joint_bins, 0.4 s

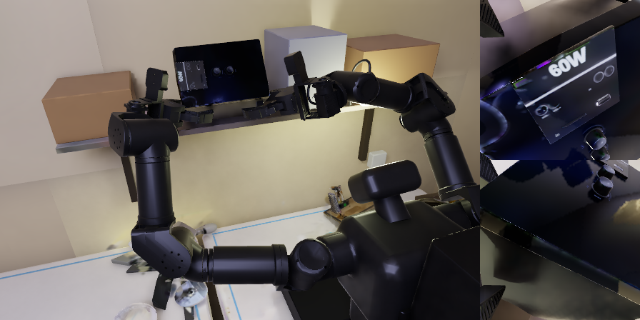R joints -135 -8 75 -88 -142 31 -58, 412 230 713, 76 59 -28, 63 -77 10, 108. L joints 58 104 131 -87 54 72 -68, 434 380 718, 70 -67 -25, -71 -69 -12, 108. Camera -503 522 1060, 84 -23 -48, -29 -96 -4

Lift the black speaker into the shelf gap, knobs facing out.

117 131 138 140 121 128 140 255 128 128 128 127 129 127 128 255
